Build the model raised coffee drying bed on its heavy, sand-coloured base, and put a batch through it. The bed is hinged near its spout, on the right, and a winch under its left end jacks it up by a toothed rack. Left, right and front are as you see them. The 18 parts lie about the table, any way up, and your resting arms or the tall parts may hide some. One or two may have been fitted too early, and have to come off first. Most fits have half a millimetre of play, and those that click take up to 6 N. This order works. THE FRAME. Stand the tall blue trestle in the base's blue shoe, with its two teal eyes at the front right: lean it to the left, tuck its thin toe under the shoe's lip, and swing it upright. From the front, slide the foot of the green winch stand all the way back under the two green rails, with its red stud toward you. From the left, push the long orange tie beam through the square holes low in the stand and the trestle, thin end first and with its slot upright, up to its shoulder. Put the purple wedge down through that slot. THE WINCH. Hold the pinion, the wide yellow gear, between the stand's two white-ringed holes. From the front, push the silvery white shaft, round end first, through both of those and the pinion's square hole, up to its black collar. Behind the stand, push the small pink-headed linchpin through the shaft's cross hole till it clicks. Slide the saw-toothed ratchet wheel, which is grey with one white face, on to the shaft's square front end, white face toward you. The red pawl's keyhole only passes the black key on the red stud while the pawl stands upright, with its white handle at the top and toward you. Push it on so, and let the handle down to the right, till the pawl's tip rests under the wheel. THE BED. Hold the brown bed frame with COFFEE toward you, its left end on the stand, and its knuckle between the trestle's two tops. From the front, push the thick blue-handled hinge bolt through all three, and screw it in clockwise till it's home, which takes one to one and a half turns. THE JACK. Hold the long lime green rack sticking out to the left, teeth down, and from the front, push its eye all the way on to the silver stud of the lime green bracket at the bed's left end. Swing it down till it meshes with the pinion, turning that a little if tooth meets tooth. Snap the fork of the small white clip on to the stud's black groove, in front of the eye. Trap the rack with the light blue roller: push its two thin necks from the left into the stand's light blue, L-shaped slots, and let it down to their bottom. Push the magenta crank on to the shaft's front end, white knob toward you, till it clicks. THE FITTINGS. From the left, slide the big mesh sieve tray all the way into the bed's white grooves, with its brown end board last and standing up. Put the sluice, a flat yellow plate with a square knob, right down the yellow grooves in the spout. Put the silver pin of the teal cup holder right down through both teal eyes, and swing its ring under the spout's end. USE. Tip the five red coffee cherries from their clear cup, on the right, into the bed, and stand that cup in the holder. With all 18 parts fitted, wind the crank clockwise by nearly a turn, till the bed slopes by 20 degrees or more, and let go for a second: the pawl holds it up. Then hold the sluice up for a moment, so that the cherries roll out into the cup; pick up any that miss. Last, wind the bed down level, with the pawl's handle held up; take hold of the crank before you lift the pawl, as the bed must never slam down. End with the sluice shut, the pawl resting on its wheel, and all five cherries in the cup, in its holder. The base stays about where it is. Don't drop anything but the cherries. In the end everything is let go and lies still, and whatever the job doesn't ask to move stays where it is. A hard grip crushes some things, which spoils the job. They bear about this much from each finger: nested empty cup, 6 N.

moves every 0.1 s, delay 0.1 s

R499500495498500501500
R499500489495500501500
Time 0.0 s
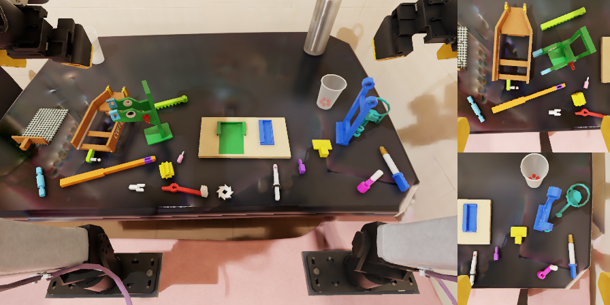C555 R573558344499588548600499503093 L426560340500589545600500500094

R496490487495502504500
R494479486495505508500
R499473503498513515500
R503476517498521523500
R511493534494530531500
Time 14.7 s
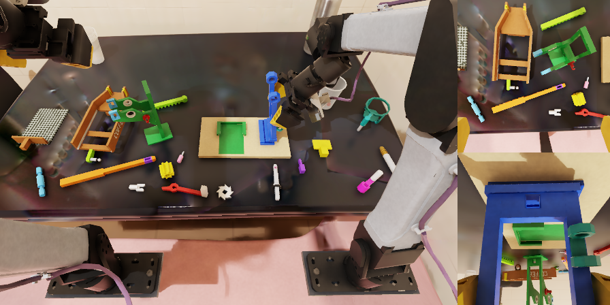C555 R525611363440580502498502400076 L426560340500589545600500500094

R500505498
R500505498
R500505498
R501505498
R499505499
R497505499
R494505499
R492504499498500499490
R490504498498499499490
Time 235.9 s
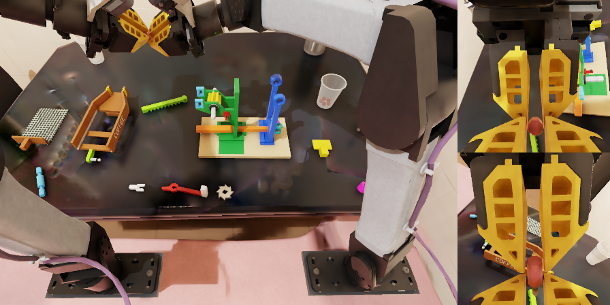C555 R460563362404529495483461590010 L460560361579549537517540410009

R499500500500500500510
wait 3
R503500499
R507500498499499500500
R516498498499498499500
R525496497
R528491498500498500500
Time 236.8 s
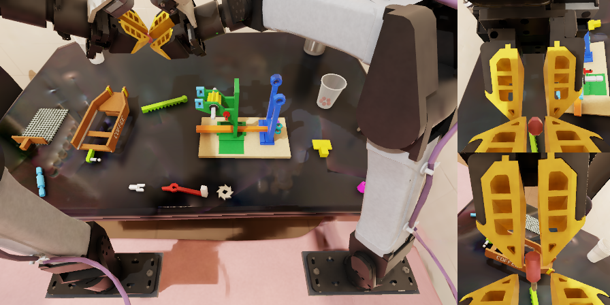C555 R463565364405531495483463592020 L460560361579549537517540410009

R527484497502498502500
R518483493503497503500
R510486490503496503500
R505490488503496503500
R503493489502496502500
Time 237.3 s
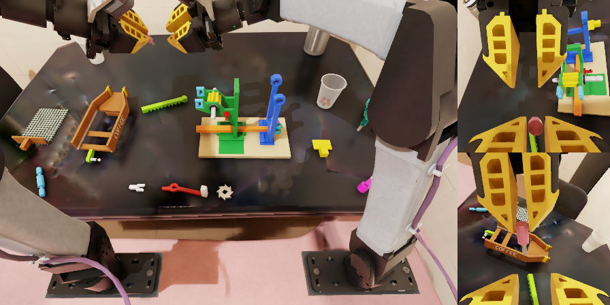C555 R469562366405531498486463592020 L460560361579549537517540410009

R503494490502496502500
R503495490502496502500
R503496491501497501500
R502498494
R501500497
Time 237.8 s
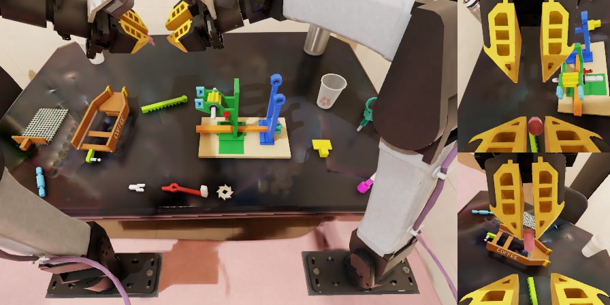C555 R470560363404529496484460590020 L460560361579549537517540410009

R501503499
R501504500
R500503501
hold
hold
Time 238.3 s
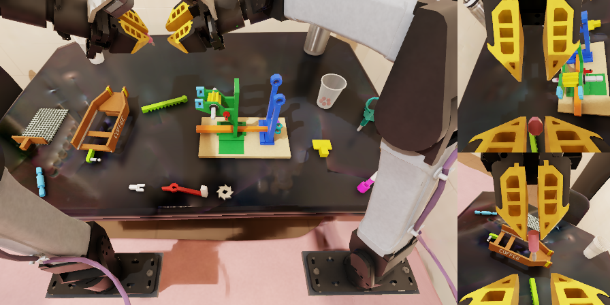C555 R470560363405529495483461590020 L460560361579549537517540410009

hold
R503501499499499499500
R505502497497498499500
R513498499496500498500
R520492502496503497500
R532489505494508495500
R541485505492513494500
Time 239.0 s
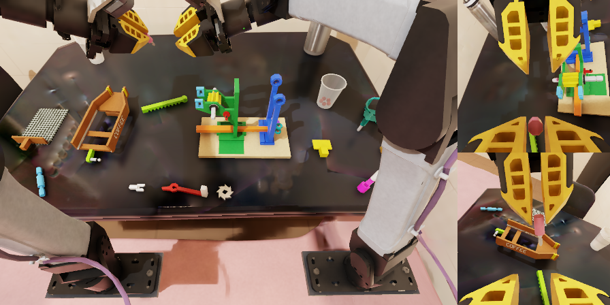C555 R476563363406533495484469594020 L460560361579549537517540410009

R555485503489519491500 L501498498498500500492
R566492502485524488500 L501497496496500500492
R574504496480529486500 L499495500492496501492
R578516492476531485500 L498495504489492502492
R572521486475530486500 L499506510481485504492
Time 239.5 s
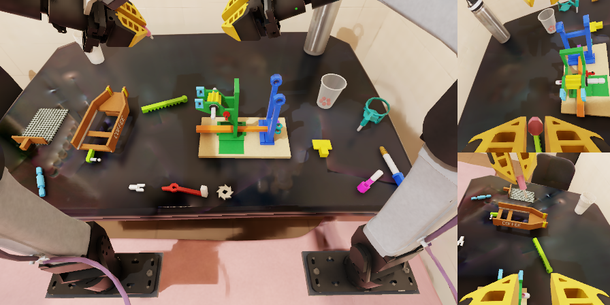C555 R502556363411543516509482598020 L460555361578549539518542411009

R566520484477528488500 L501520513474480505492
R552518483481523491500 L504536518467471505492
R543516484484520492500 L504545523463462506492
R530513489488514494500 L507550528463452505492
R521511493491511496500 L509555532464443505492
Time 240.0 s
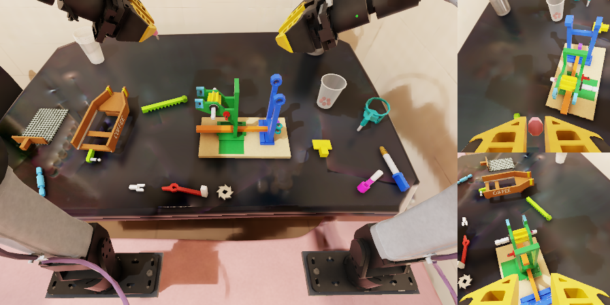C555 R523559357422555530535498594020 L465559364564565541542515410009

R512510497493507497500 L512556532468436502492
R507509499495505497500 L512551533475431500492
R504507501496504498500 L514544530484430497492
R504506502497504498500 L516536528491431494492
R504506501497503498500 L516530524498439492492
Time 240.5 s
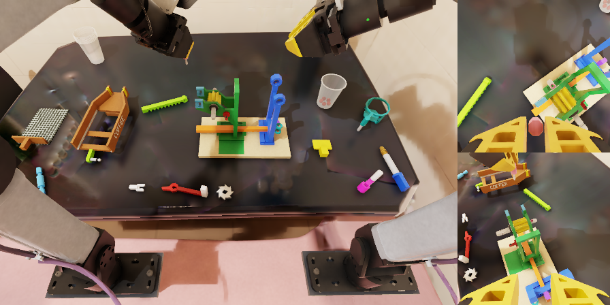C555 R525560356424557531538501593020 L478574368534580549588490454009

R504505502497503498500 L516525521503446491492
R503504502498503498500 L514526517506459494492
R502503501 L514527514506471496492
R501502501 L506530511504480499492
L498531510503486502492
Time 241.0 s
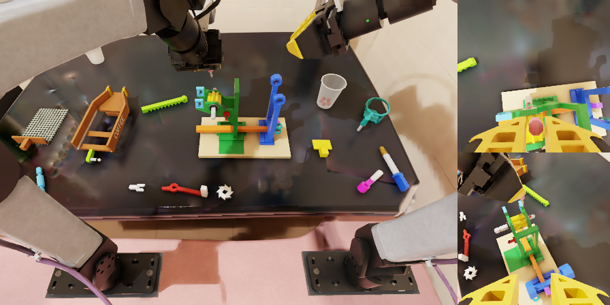C555 R526561357426559532541502591020 L488582368521579558598481490009

L494524510503489503492
L494517511503491503492
L496511511504493503492
L496511510503494504492
L496511509503494504492
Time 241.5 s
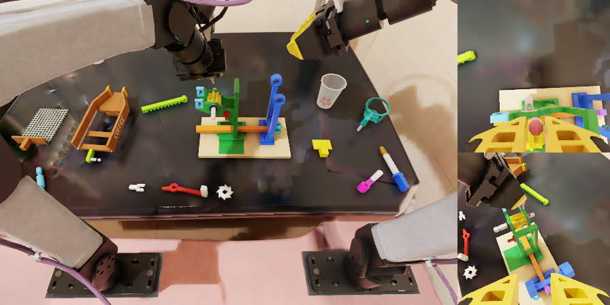C555 R526561357426559532541502591020 L488585368518578559598481495009

L496512509503494504492
L496511507502495504492
L496507505502496503492
L497501504502498502492
L498499502
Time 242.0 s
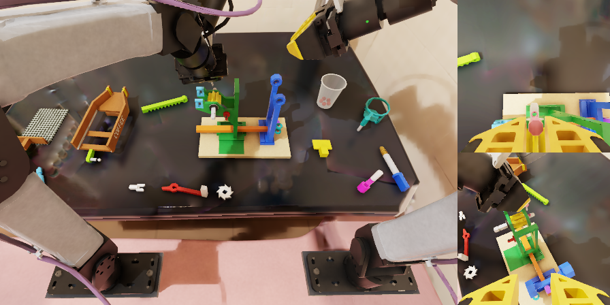C555 R526561357426559532541502591020 L487588370513578562599484499009

hold
hold
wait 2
L496501499499496500492
L493502499499491501492
L494503499499487501492
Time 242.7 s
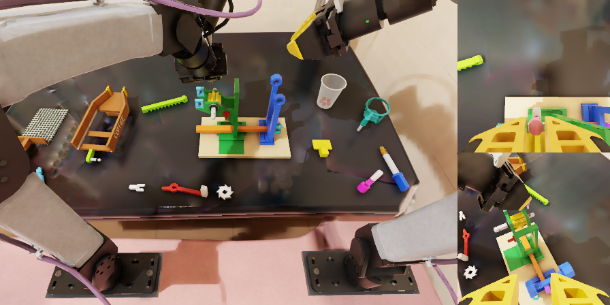C555 R526561356426559532541502591020 L486588371511577563599484502009

L496506498498485502492
L498508497497484503492
L499507498498483503492
L502500501499488502492
L504496502501492501492
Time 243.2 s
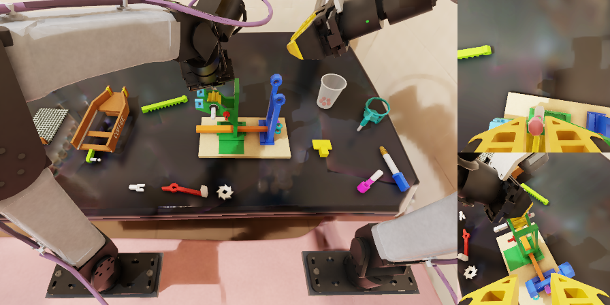C555 R526561356426559532541502591020 L488592370499578562598487518009

L501497502500495501492
L498499500499497501492
L498498500
L498497500
L498497500
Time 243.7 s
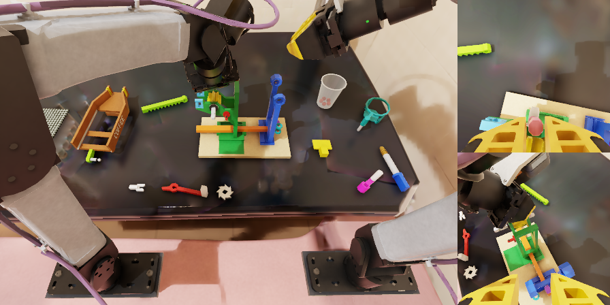C555 R526561356426559532541502591020 L488593370497578563597487520009

L498497500
L498497500
L498497500
L498498500
L498499499
hold
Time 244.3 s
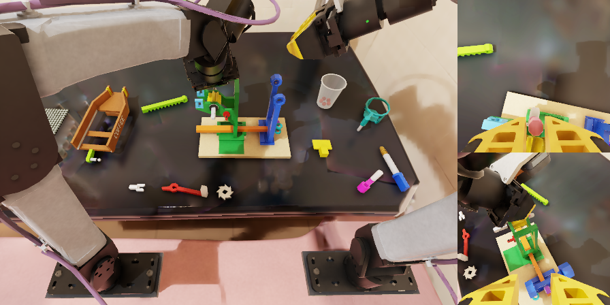C555 R526561357426559532541502591020 L488592370496578562597488521009

hold
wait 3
L500500502501500500492
L500500503502499501492
L500501503
L502501503
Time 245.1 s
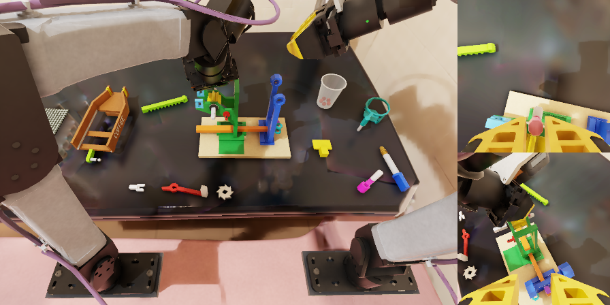C555 R526561357426559532541502591020 L487592370495578562597489522009

L503502503
L504502502
L504502502
L504502502
L504504501
L504505501
L504505500
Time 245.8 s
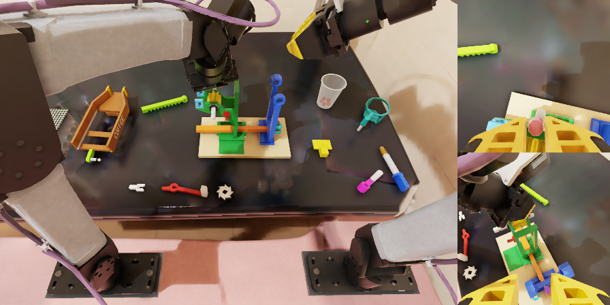C555 R526561357426559532541502591020 L487593371494578562597490523009

L503506500
L503506499
L503506499
L502507499
L502506499
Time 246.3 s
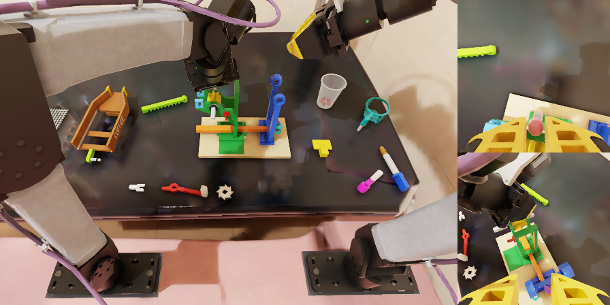C555 R526561357426559532541502591020 L488593371494577564597489523009

L502506498
L502506497498502500492
L502506496497502500492
L502506495496502499492
L502505495497502499492
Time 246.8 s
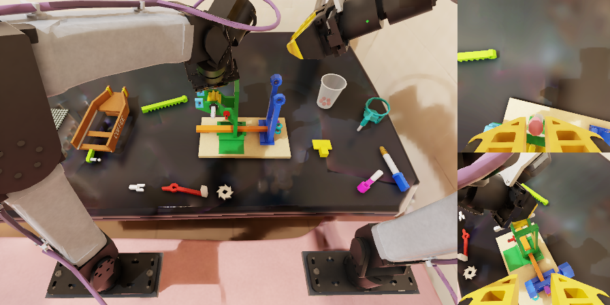C555 R526561357426559532541502591020 L487593372493576565597489523009

R501500495498499500500 L501504495496502499492
R502500490496498500500 L499503495496502499492
R505494492494500502500 L499499496496502499492
R509487495491503505500 L498496497497502498492
R510487501487507507500 L498496497497502498492
R507494505483509510500 L498496497497502498492
R503509508474511512500 L500496497497502498492
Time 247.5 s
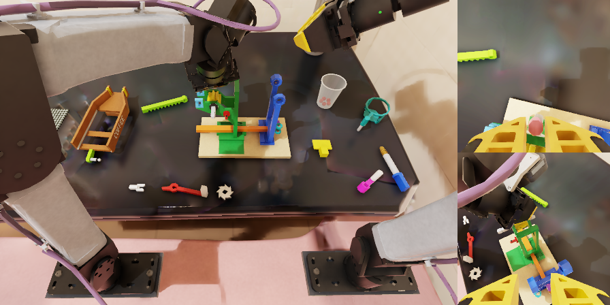C555 R529556356425557533545507589020 L487593372493576565597489523009

R502517510468513514500 L500496496497502498492
R502521514462516517500 L500496496497502498492
R502522516458518520500 L500496496497502499492
R502528518452520521500 L500496497
R502534519448522522500 L501496499
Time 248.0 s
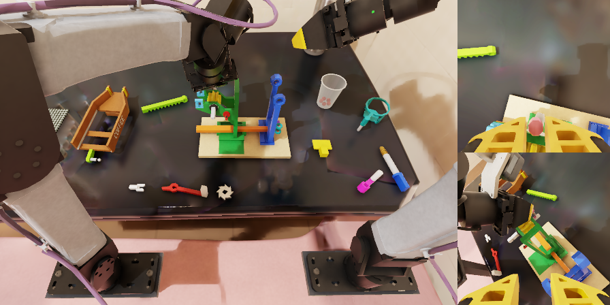C555 R529564361420554525554549568020 L487594370495579561597489523009

R502538518450521520500 L501492503
R502538515452519519500 L502490506504500499492
R502535512460515515500 L501491506505499499492
R503532511466513513500 L501492506504499499492
R502526508475509509500 L501493506504499499492
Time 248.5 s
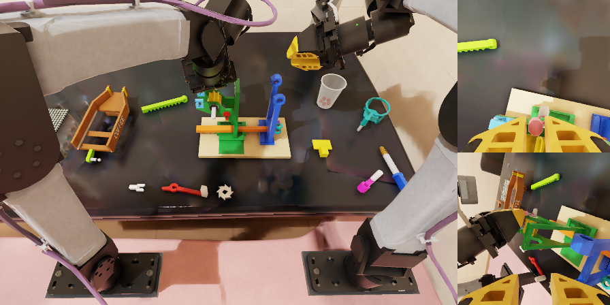C555 R530577367414549516552583520020 L487594370495580560597489522009

R502521506481506507500 L501493505504499499492
R502515504487504505500 L501494505504499499492
R502513503491503503500 L501494504503499499492
R502511502493502502500 L501494504503499499492
R502510502494501502500 L501495504503499499492
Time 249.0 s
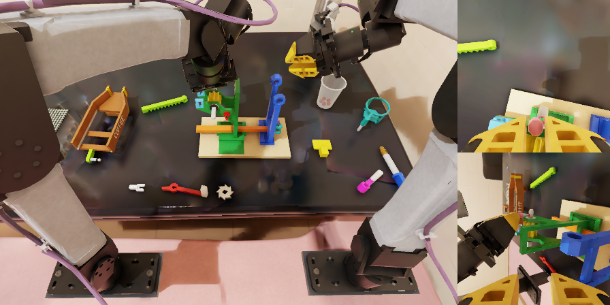C555 R530579368413547515549587508020 L487593370496580560597489522009

R502509502494501502500 L501495504503499499492
R502509502494501502500 L500496502
R502509501495501502500 L499498500
R501506500496500501500 L498501498
R500502499 L497502497
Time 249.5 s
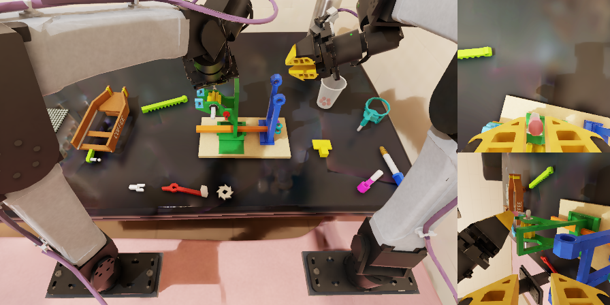C555 R531582369413547515548588505020 L488592372497577563597486522009

L497502497
L497502497
R500498499 L497502497
R500498499 L497502497
L497503497
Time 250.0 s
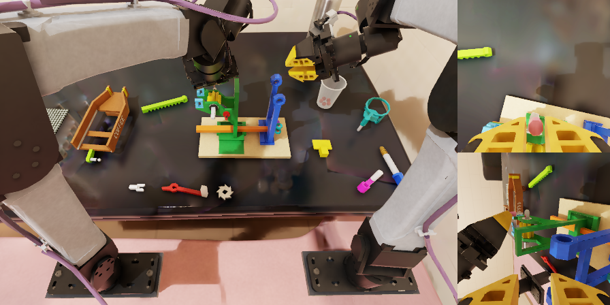C555 R531582368413547514547588503020 L488592372497577563597486522009

L497503497
R500498501 L498503498
R500498501 L498502498
L499502499
L500502499
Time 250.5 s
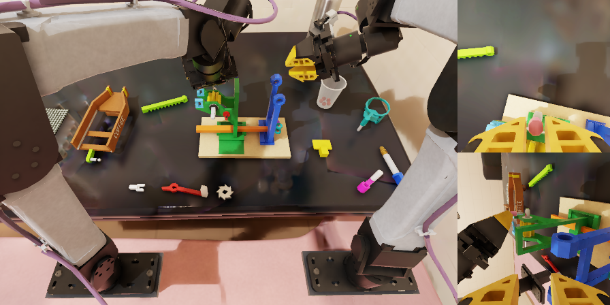C555 R531582368413547513547588504020 L487592371496578563597487522009

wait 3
L502501498499501501492
L504502496
L503501496
L502501498
hold
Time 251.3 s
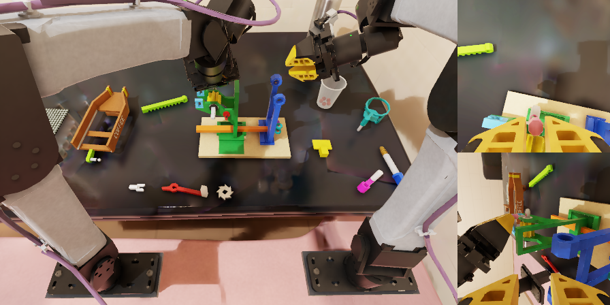C555 R531582368413547513547588504020 L488592370496578562597488521009

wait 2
L499501501
L499501502
L499502503
L498503503
L499504504499499500492
L499505504
L499506504
L499507504
L500507504
L500507504
L500507504
L500507504
L500507504
L500507504
L500507503
L500507503
L501506503
L502503502
L502501501
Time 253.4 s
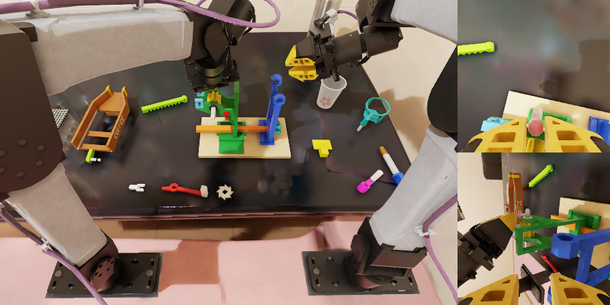C555 R531582368413547513547588504020 L488594371495579561597489522009

hold
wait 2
L502499502501500499492
L503498504503500499492
L502499504504500498492
L501500504504499498492
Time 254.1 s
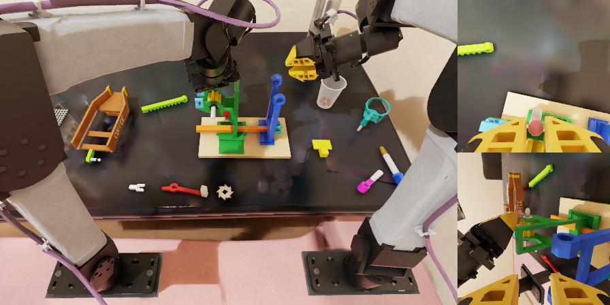C555 R531582368413547513547588504020 L488594371495579562597489522009

L500503502503500498492
L500504500503500499492
L500502500503500499492
L499502499502500499492
L499503498501500500492
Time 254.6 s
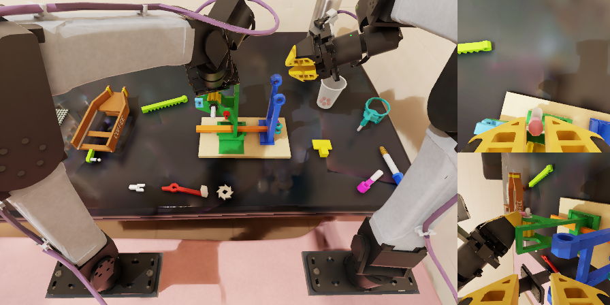C555 R531582368413547513547588504020 L488596371496578562597488521009

L499504497
L499506495499500500492
L499509494498501501492
L499511493
L499514492497501501492
L499517491496501501492
L499519490495501502492
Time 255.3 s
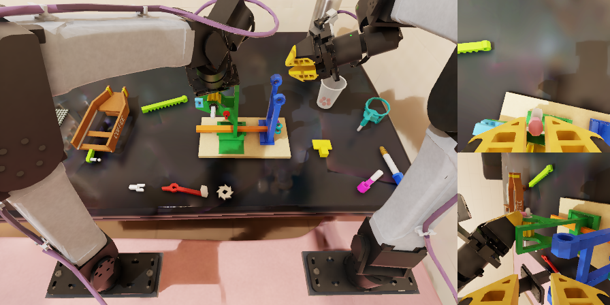C555 R531582368413547514547588504020 L488596371496578562597488521009

L499522489494502502492
L498524488493502502492
L498525487493502503492
L498525487493502503492
L498525487493502503492
L498525487493502503492
L498525487493502503492
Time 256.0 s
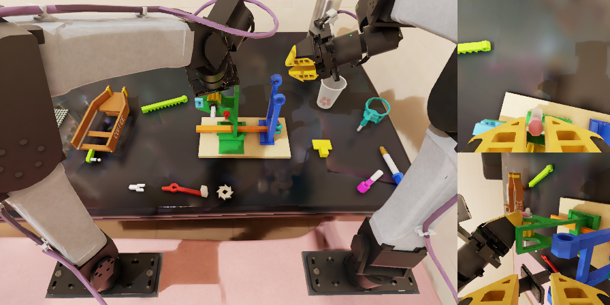C555 R531582368413547514547588504020 L488596371496578563597487521009

L498525487493502503492
L498525488492502503492
L498525488492502503492
L498525487492502503492
L498523488493502503492
L498521490494501503492
L498515493496501502492
L498508497498500501492
L499504498
L499501499500500500492
L499501499500500500514
L499501499500500500510
L499501499500500500507
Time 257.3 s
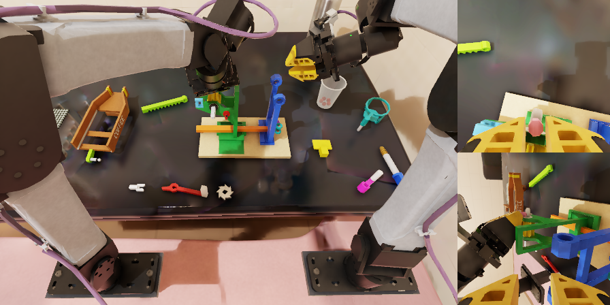C555 R531582368413547514547588504020 L488596371497577563597487521020

L498502498
L498503498
L498503498
L497502495498500501500
L496501492497500502500
L495496486496499502500
L494492481496499503500
L496483476496499503500
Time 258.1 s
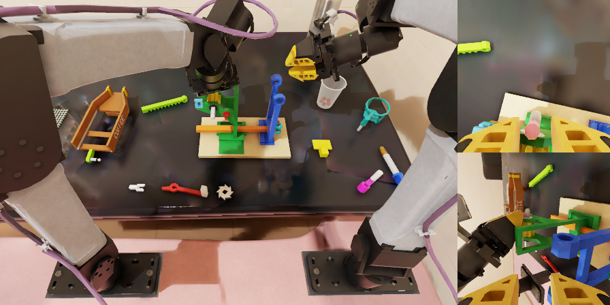C555 R531582368413547514547588504020 L488597371496578563597486522019

L496474472497500503500
L499467473498502501500
L503461477500504499500
R501499495498499500500 L500464481497509496500
R502498491497499500500 L498472481493514494500
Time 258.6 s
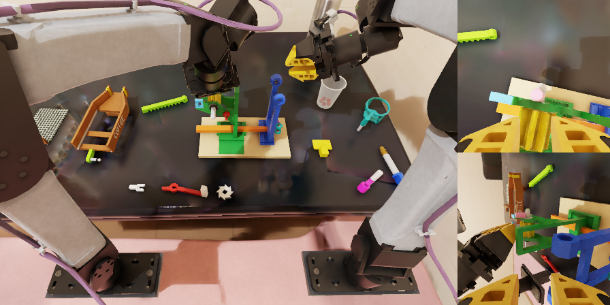C555 R531582368413547513547588504020 L488591364497580559597488521018

R507494489496498498500 L488483478488522489500
R512491489495498496500 L480488477486528485500
R504489486496495491540 L468491472488533478500
R494496481495492487540 L465495464491538473500
R477503470494486481523 L467490458501540468500
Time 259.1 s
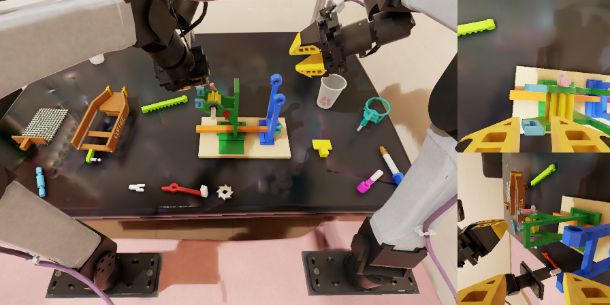C555 R532575367415551512552585507059 L473590360523586545596472504018

R465506462494482477500 L474480456511540463500
R458504456497479476500 L480467455526537461500
R459502453500478476500 L484455457537533461500
R467502454503479475500 L486452458544525466500
R474501455507479475500 L487451461548518471500
